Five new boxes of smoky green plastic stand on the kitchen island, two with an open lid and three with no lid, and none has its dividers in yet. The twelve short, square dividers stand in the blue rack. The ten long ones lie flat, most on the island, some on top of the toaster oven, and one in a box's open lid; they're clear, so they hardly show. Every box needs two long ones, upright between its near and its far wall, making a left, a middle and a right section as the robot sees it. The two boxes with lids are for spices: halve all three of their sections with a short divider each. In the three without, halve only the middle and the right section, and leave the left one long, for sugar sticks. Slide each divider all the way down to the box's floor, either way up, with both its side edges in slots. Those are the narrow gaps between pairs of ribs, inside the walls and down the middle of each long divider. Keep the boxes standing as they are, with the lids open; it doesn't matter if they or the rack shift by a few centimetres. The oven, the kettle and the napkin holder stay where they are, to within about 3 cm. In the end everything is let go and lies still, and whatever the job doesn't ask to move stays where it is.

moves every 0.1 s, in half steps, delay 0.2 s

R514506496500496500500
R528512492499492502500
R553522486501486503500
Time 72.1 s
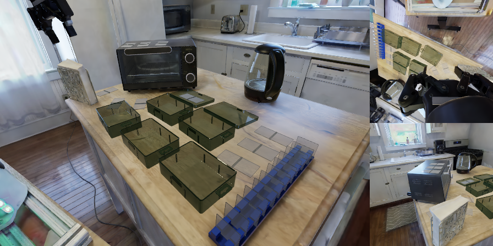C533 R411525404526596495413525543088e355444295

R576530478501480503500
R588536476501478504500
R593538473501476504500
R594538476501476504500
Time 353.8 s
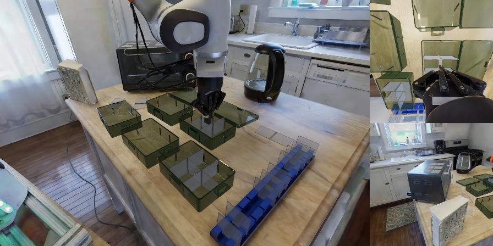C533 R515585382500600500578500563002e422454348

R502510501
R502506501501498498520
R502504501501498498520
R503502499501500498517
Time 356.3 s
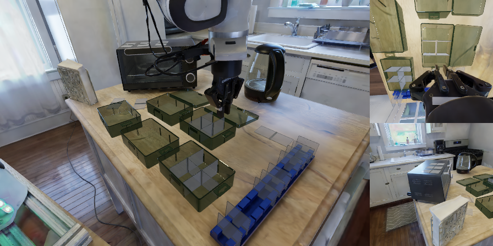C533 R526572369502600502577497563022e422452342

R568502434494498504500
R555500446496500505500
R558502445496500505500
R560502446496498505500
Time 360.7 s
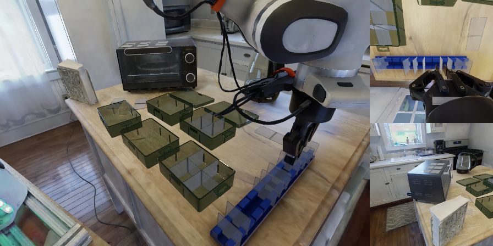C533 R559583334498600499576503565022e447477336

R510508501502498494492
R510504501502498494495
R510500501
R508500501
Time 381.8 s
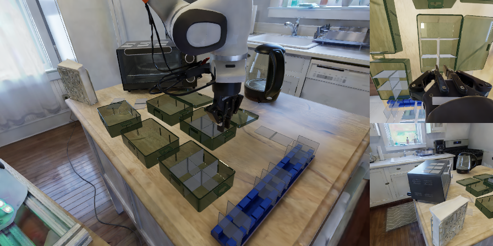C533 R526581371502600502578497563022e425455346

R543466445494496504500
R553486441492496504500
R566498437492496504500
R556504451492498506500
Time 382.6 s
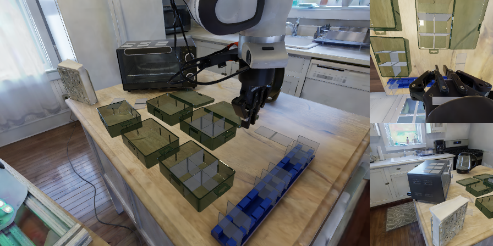C533 R541573357502600501577498564022e431459342

R565504456496498505500
R567502456496498505500
R571502456496498505500
R563502459
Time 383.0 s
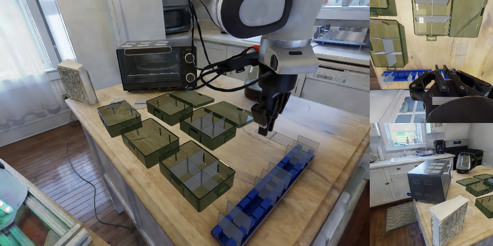C533 R550574350502600501576498565022e437465341

R557504466
R548504474
R540502479
R535500482
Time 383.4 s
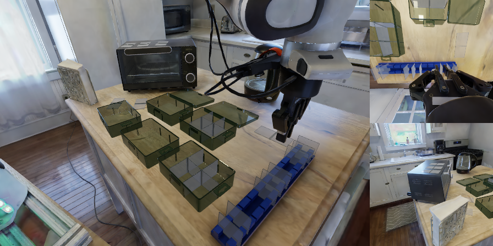C533 R558575344501600501576498565022e443471339

R530500485
R525498487497498503500
R523498488
R520498490
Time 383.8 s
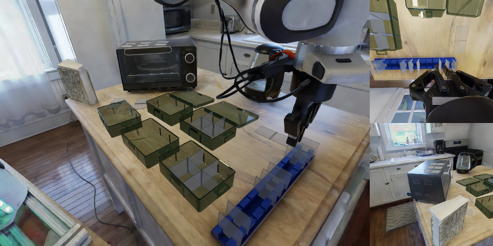C533 R563575341501600501576498565022e446476338

R518498489
R515498492
R510498495
R505496497
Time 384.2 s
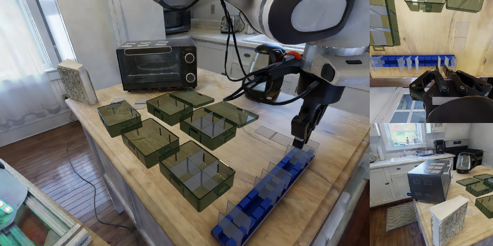C533 R565576339502600501576498565022e448478337

R502496501
R499494502
R500496500
hold
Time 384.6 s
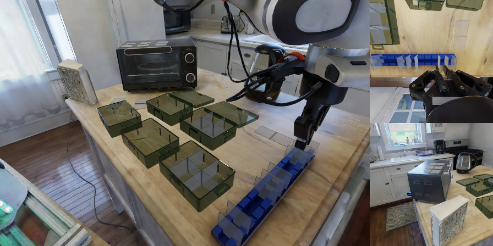C533 R566575339501600501575499566022e449480337

R501500496
hold
hold
hold
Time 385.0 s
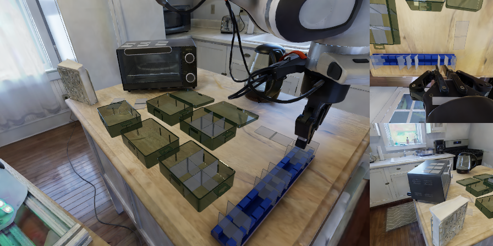C533 R566575339500600500575500566022e449480337

hold
hold
hold
R499510502
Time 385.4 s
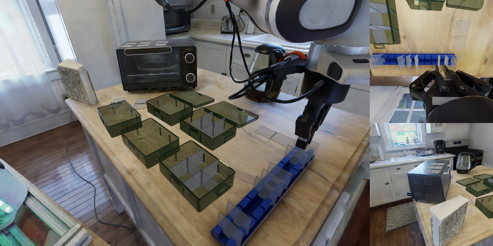C533 R566575339500600499575501566022e449481337

R501522503
R501532503
R501538503
R506536502
R508526502
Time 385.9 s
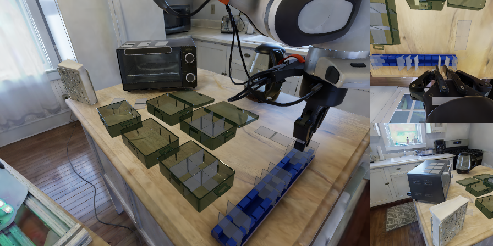C533 R565578339498600499575502566022e450482337

R510520501
R510518501
R510518501
R510522501
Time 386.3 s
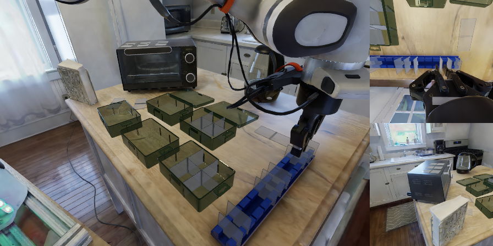C533 R565582339498600499575502566022e450484338

R510520503
R510516503501500496492
R510510503501500496492
R510504503502500494495
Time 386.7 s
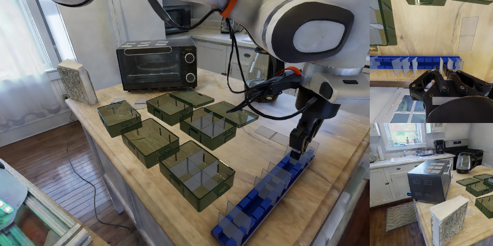C533 R565585339498600499575503566019e451485338

R511502504
R510502503
R506504502
R501504503
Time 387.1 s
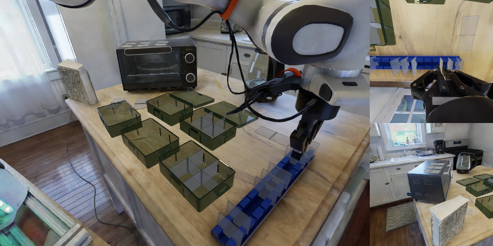C533 R566585339499600499575501566014e451485338

R499504502
R497502503
R496500501
R496500501502500501486
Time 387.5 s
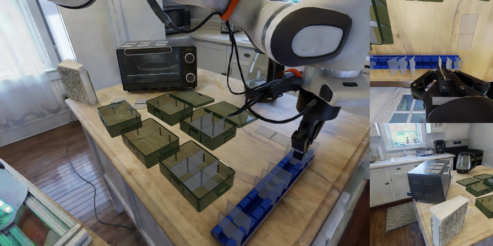C533 R567585340500600499575500566014e451485338

R496498499501500503486
R496496499500500500489
R496496499
R496496499
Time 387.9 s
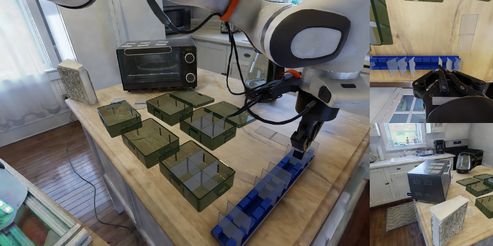C533 R566586340500600499575500566002e451485338

R496496499
R496496499
R496496499
R498496499
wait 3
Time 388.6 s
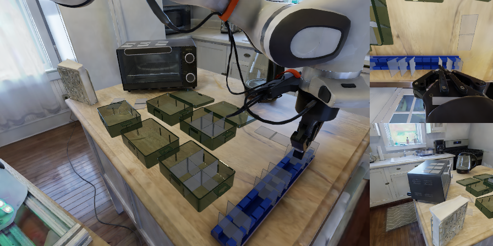C533 R566585340500600500576500566002e451485338

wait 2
R501488498
R501476498
R501442498
R499412497
R494388498
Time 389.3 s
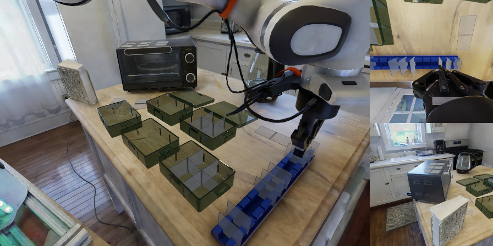C533 R567583340501600500576499566002e450483337

R492374498
R485392500496488505498
R482418505496480505498
R473458512494464504498
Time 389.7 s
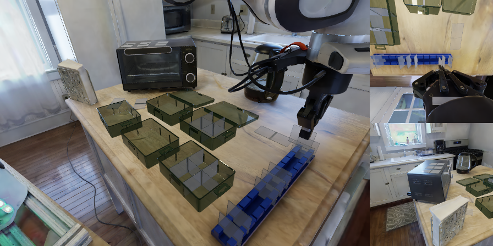C533 R566566341502600502575498567002e447477337

R466486521494454504498
R458506526494448504498
R455510530497446503498
R455508528497444501498
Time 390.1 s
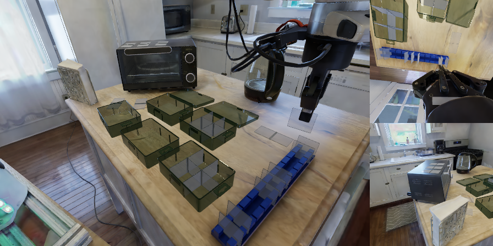C533 R563561344501600501560499580002e444472337

R456504526498444499498
R456502526496444499498
R456502526496444499498
R456502526498444499498
